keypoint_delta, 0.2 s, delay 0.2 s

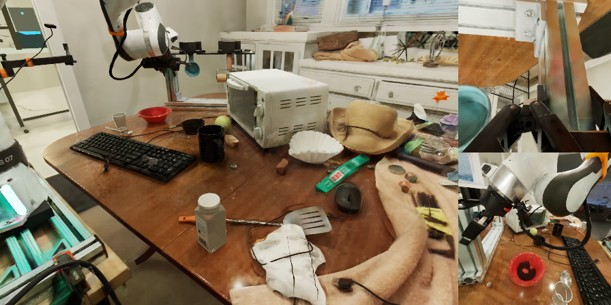R -290 197 1200, 1 77 64, -100 -1 3, 43. Camera 375, -1 47 88, 100 3 0

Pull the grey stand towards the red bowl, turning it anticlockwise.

R501484501460495507545496505
